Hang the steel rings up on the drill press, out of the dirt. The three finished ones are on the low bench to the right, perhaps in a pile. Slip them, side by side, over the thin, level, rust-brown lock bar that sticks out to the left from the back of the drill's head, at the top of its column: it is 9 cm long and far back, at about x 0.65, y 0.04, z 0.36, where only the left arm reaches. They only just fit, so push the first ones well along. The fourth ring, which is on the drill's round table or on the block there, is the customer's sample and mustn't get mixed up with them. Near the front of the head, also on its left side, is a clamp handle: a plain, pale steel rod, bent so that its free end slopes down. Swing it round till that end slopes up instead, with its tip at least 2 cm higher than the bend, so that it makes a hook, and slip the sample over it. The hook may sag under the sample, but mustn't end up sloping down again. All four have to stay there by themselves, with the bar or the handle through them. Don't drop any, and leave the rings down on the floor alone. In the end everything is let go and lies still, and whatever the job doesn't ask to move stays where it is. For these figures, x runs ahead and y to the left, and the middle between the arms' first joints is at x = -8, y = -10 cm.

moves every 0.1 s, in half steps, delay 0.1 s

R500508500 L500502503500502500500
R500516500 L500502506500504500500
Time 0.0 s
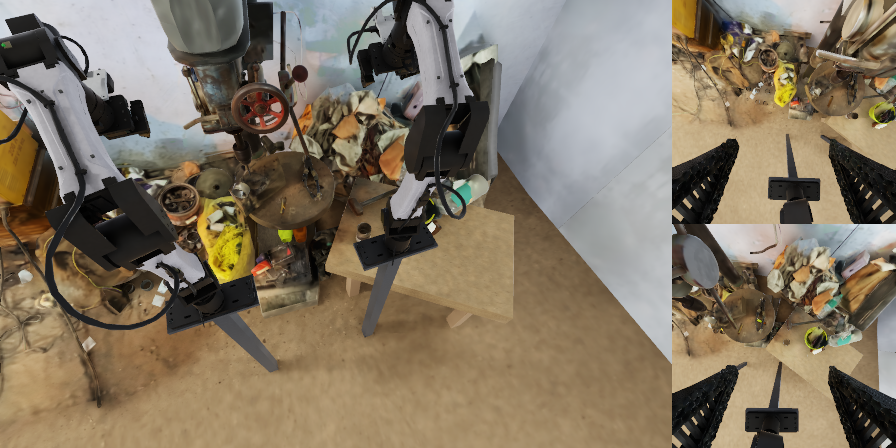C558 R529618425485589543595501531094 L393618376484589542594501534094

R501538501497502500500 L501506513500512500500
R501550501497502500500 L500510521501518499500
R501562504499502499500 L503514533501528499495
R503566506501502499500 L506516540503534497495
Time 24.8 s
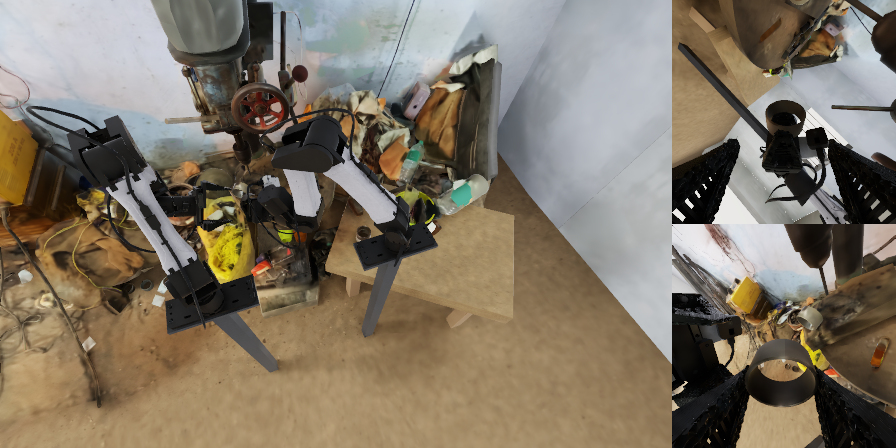C558 R437701396427543554568554549060 L426695390586541532508429570092

L547508525508504506500
L547510531510504505500
L542512535510502505500
L525510531511500503500
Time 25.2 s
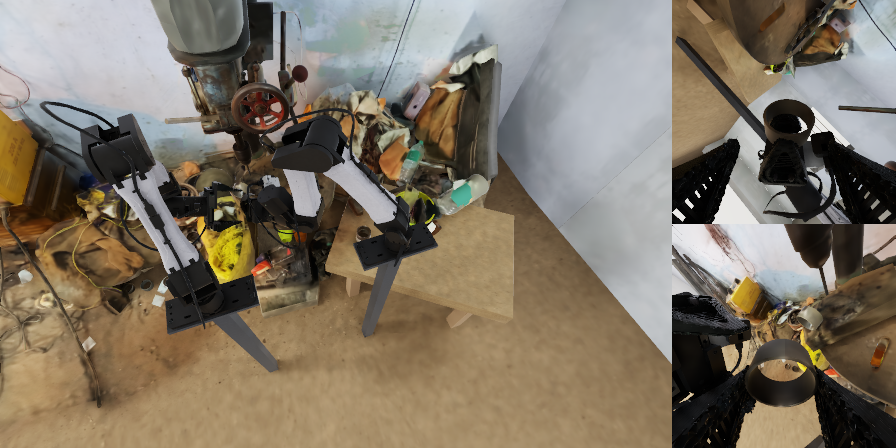C558 R437701396427543554568554549060 L433696391586541529509430571092

L522508531511498503500
L521508529511498503500
L524506527511500503500
L518502526512502505500
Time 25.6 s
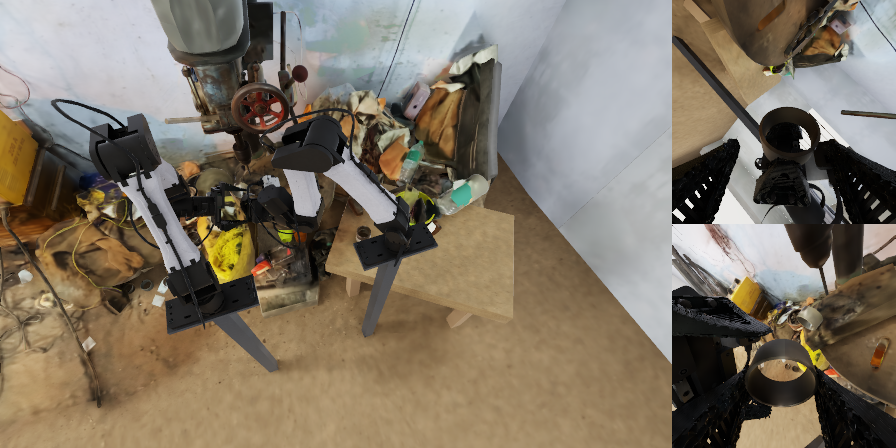C558 R437701396427543554568554549060 L437699393586541530508431572092

L514500525512500505500
L514500525512500505500
L517502522511502503500
L516500523512502505500
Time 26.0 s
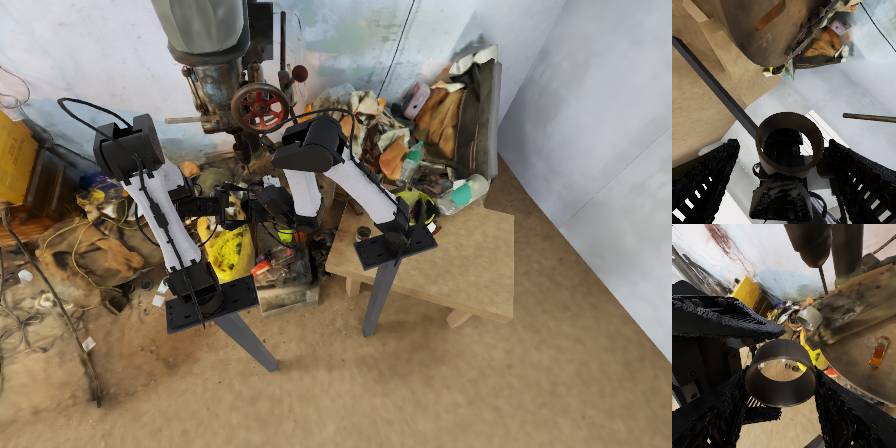C558 R437701396427543554568554549060 L439700394586542531508431572092

L514500522512502505500
L515500519511502503500
L512498519511504503500
L508496517512504505500
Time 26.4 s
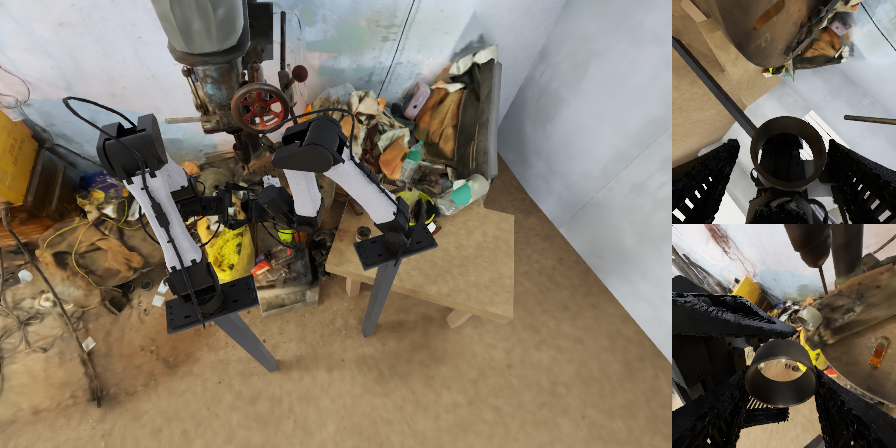C558 R437701396427543554568554549060 L441700395585542531508431572092

L506496516511504503500
L505496514511502503500
L505496514511502503500
L504496513511502503500
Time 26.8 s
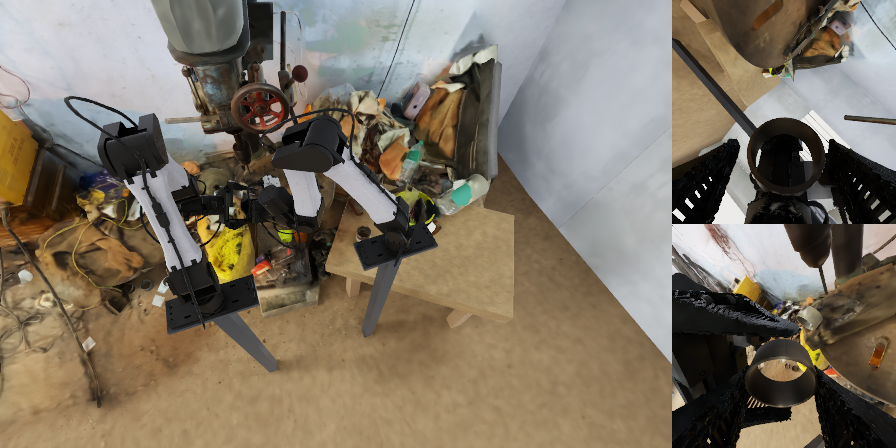C558 R437701396427543554568554549060 L441701395585542531509430571092

L502496509508502503500
L501496504
hold
hold
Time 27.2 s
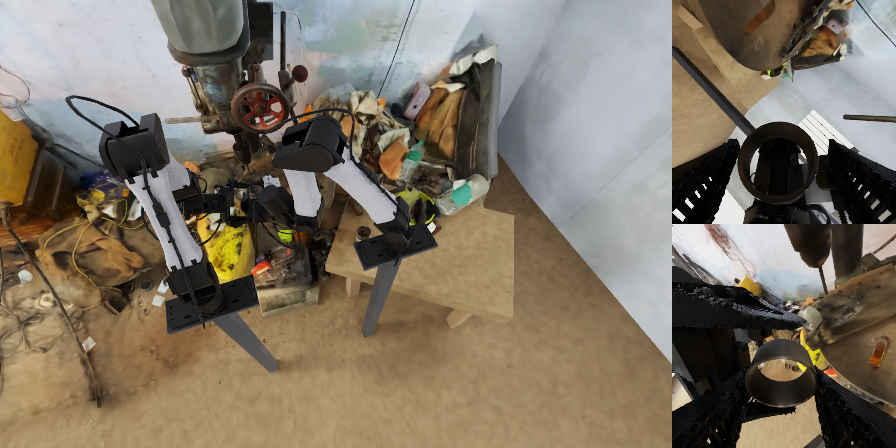C558 R437701396427543554568554549060 L442700397585542532510428568092

hold
hold
hold
L501500499499500499460
L501500499499500499460
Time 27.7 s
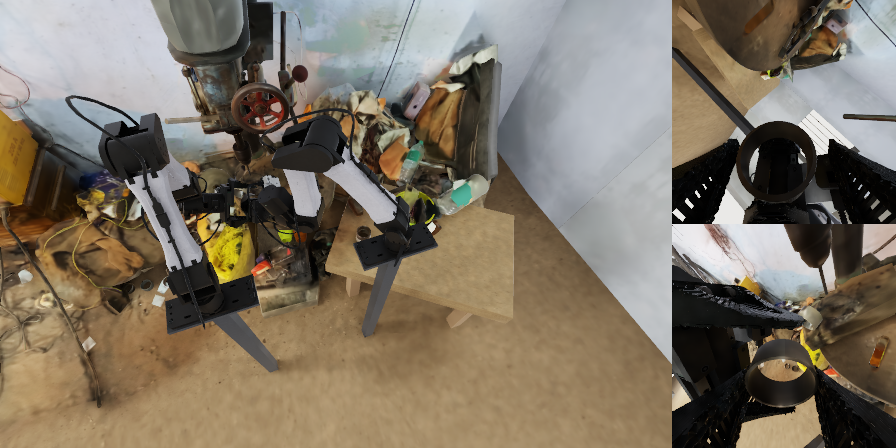C558 R437701396427543554568554549060 L442700397585542532510427568083

L501502499499500499460
R499504496 L501498501500500497460
R499504496 L501498501500500497460
R500504497 L501498501500500497460
